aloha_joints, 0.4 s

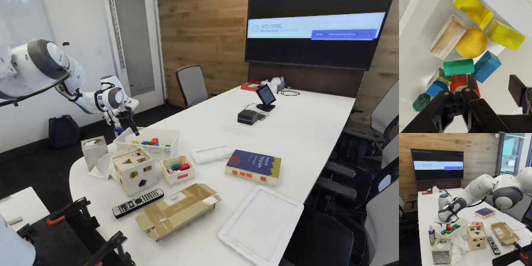R joints 51 74 -22 -62 14 145 59, 669 461 125, 28 -1 -96, 41 91 11, 47. Camera 79 -489 643, 69 57 -45, 63 -78 -2
[0.882, 1.288, -0.382, -1.074, 0.244, 2.527, 1.034, 0.53]

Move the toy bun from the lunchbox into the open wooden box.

[0.823, 1.501, -0.367, -0.833, 0.248, 2.530, 1.049, 0.53]
